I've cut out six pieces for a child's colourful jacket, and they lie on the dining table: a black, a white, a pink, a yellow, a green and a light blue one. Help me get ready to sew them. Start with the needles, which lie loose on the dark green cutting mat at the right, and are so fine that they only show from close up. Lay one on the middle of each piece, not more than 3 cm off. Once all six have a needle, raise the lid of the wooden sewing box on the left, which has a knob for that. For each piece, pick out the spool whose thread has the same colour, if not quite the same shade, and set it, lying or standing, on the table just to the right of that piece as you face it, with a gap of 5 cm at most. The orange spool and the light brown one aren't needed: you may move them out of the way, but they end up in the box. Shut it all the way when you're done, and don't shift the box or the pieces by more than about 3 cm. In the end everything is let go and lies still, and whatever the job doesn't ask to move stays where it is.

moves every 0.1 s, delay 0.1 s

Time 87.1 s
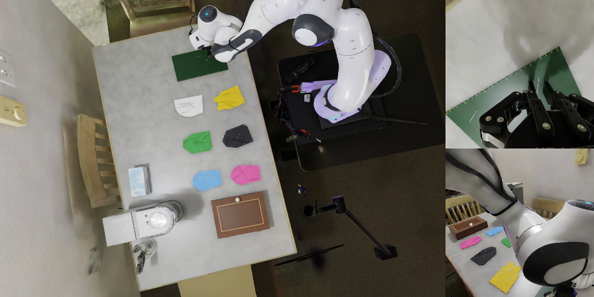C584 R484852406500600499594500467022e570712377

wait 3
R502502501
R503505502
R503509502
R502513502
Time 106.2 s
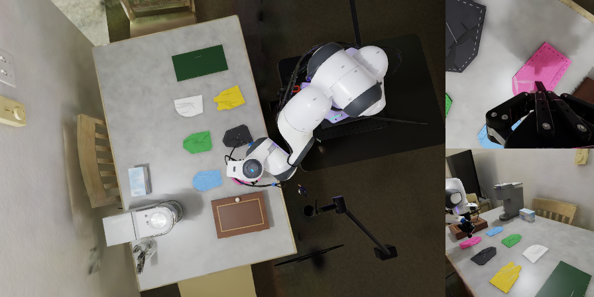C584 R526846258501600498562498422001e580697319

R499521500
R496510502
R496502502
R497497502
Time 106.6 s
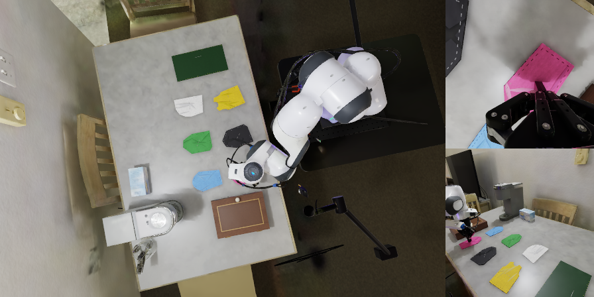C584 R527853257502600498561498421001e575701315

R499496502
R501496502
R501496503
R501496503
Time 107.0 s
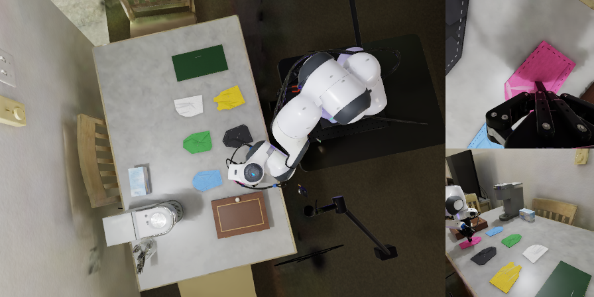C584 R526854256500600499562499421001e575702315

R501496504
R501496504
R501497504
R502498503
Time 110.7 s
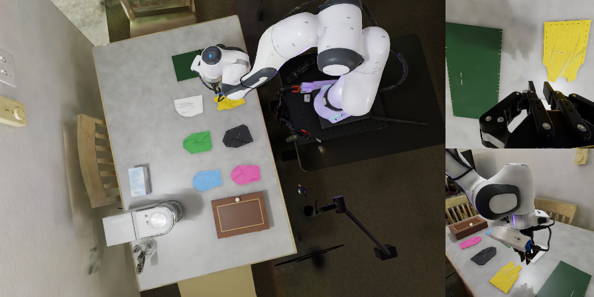C584 R487835364499600503532503405022e577696351

R457514577496504499500
R456520576496504499500
R456527576497504500500
R461539563497502500500
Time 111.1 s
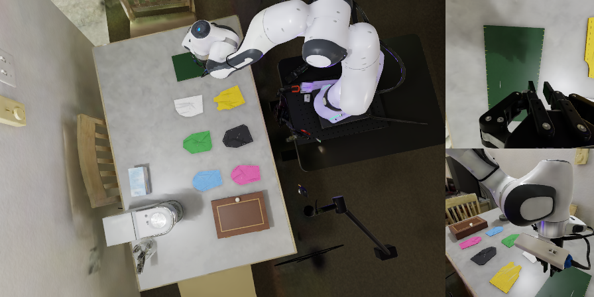C584 R477835387500600503525503403022e571703359

R467550550497500500500
R475552531496499500500
R480549518496498500500
R484536509497498500500
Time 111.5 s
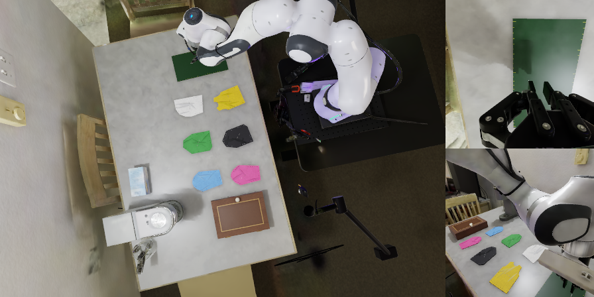C584 R471844401501600503522502403022e564713366

R487523505497498501500
R489515504497498501500
R491511503497498502500
R492511503497498501500
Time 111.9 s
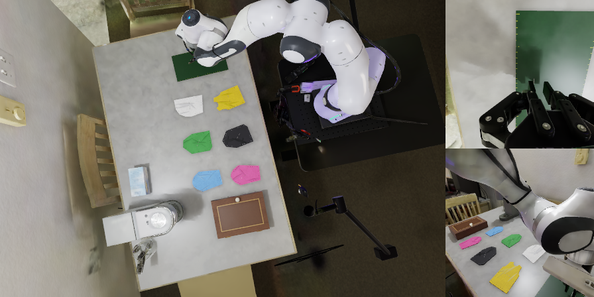C584 R469849402501600502522502403022e561718367

R494511502497498501500
R495511502
R497509502
R498505501
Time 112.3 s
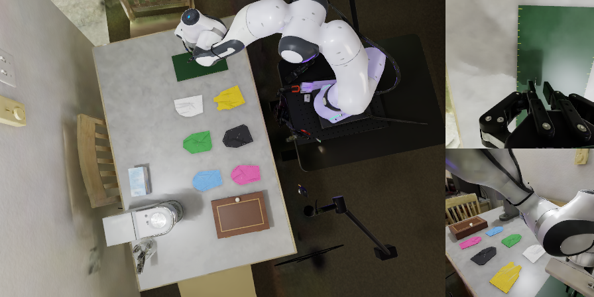C584 R468851403501600501524500403022e560719368

R498501500
R498499498
R499497498
R501498498
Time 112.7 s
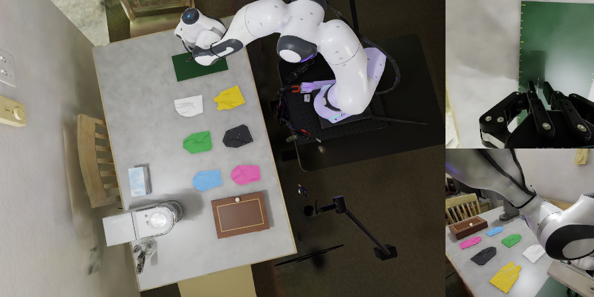C584 R467852403500600500524500403022e559721369

R502499499
R503499500
R503499500
R503499500
R502499499
R502499499
R502499499
R502499499
R502499499
R502499499
R502499499
R501498499
R501498500
R501498500
R501498500
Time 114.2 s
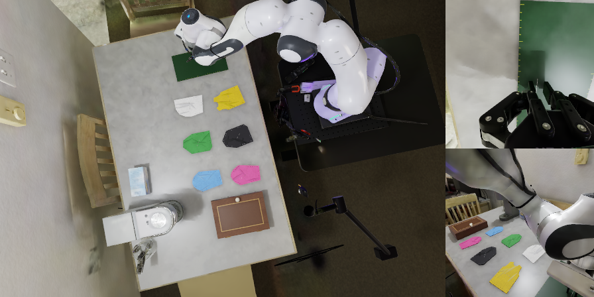C584 R467852403500600499524499403022e559721369

hold
hold
hold
hold
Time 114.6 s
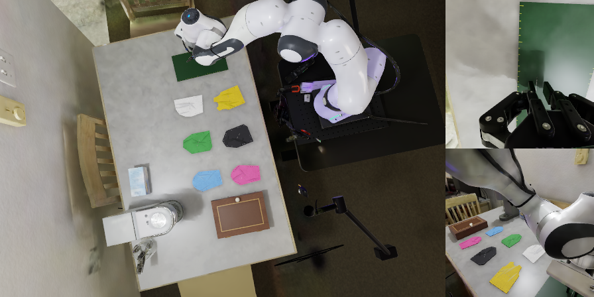C584 R468852403500600499524499403022e560720369

hold
R498503500
R497506499
R497510499
R497515499
R496514499
R495513500
R493510501501500501478
R493509501501500501478
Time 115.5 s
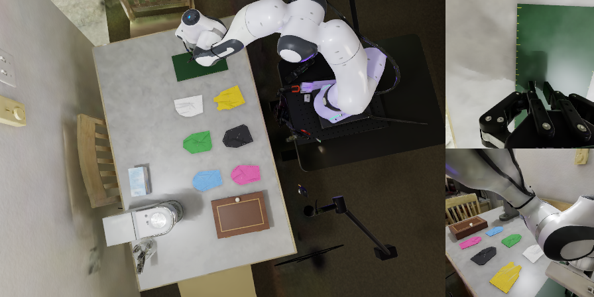C584 R469853402501600499524499403021e559721369

R492507502501500501481
R492505502501500501490
R494505501
R496505501
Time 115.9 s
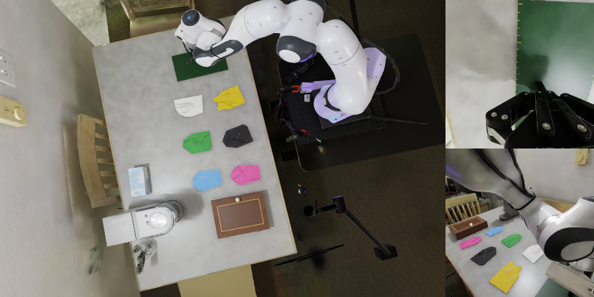C584 R468854402501600499524499403001e559722369

R497505501
R498505501
R499505501
R500505501
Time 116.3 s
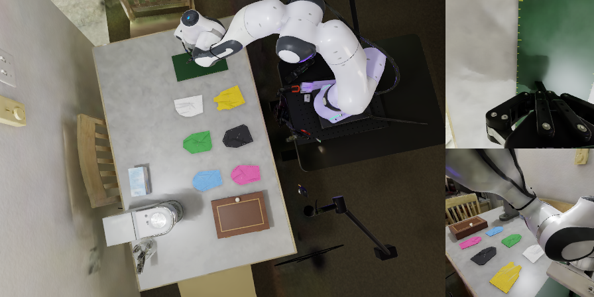C584 R467854402500600499524499403001e559722369

R500505501
R500505501
R500505501
R500505501
R500505501
R500505501
R500505501
R500505501
R500505501
R500495498
R501484495
R502468483
R503452473
R509450451
R517454433
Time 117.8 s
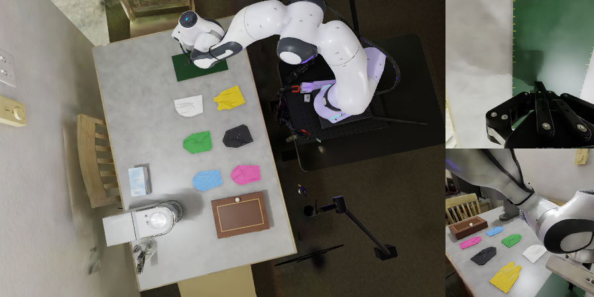C584 R464849398498600500524500403001e559720366

R523468419
R527479414
R528486415
R526489419
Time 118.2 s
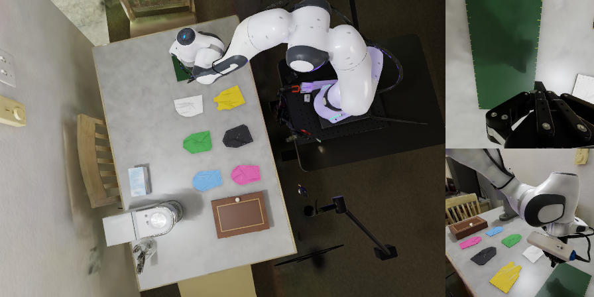C584 R465842374500600499524499403001e562711357

R525490422
R523489424
R522489424
R521488424
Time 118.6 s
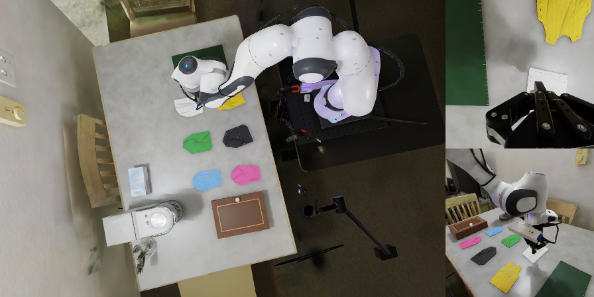C584 R468842347501600498524498403001e563708348

R520488424
R519489425
R518489426
R517490427
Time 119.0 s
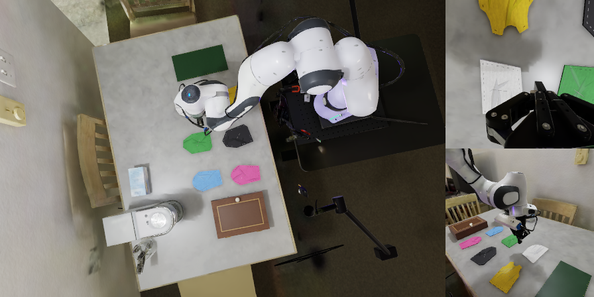C584 R471842321501600498524498403001e564706338

R516490427
R514490427
R511491426
R509493426
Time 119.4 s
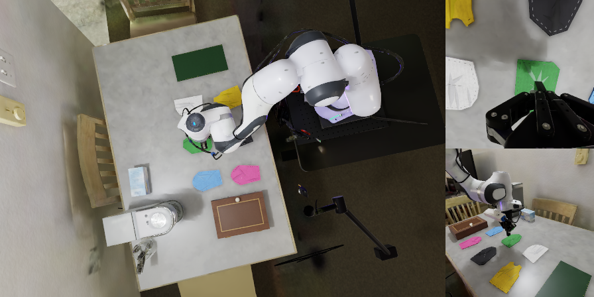C584 R475841296500600498524498403001e565707329

R507496426
R506499426
R505506427
R504512428503501499499
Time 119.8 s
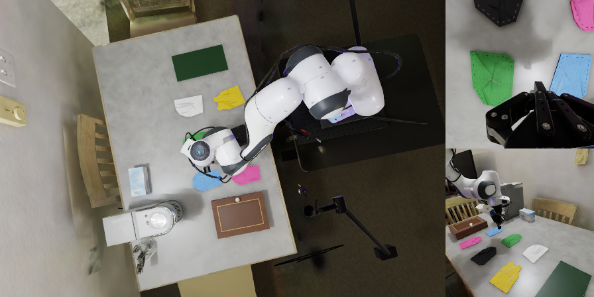C584 R479840267499600498524498403001e565710319

R502524443503501499499
R500533457503500499499
R497534479503500498499
R494530494
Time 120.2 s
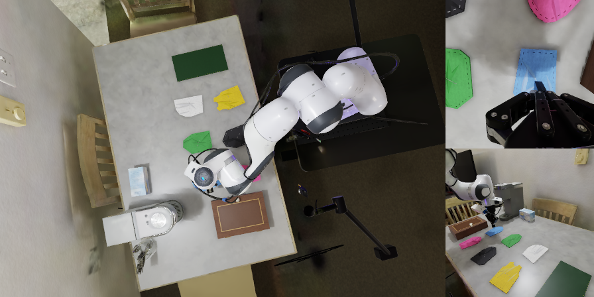C584 R482847250499600498524498403001e563717311

R492517503
R492506505
R494498505
R495494505
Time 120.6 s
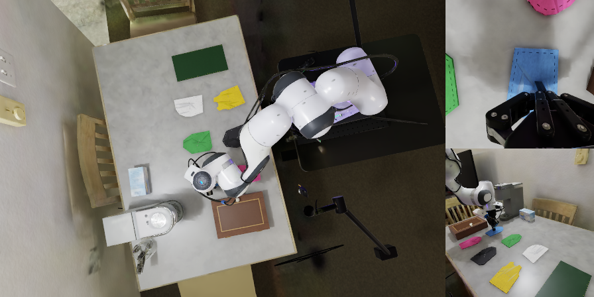C584 R481854248501600498524498403001e560723309

R497494506
R498495506
R500496506
R501496505
